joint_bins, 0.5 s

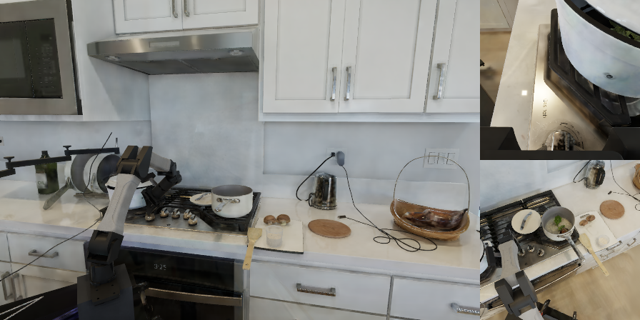R joints 45 127 104 -66 -46 -89, 235 367 49, -51 50 -69, 71 70 -2, 32. Camera -25 -814 497, 54 83 -17, 84 -54 1

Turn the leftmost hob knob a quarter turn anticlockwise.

127 129 130 126 127 127 110
